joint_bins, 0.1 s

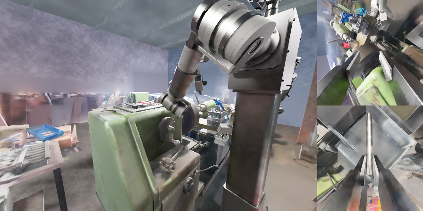R joints 106 -55 -134 -103 11 86 83, 297 -405 -329, 34 -26 -90, -61 -79 -1, 10. L joints -130 -105 159 -120 -27 100 48, 366 -78 117, 22 -63 -74, -52 57 -64, 33. Camera -157 711 170, 79 -59 -18, -60 -80 0

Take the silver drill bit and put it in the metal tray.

127 129 128 128 127 126 129 0 128 128 128 128 128 128 128 107
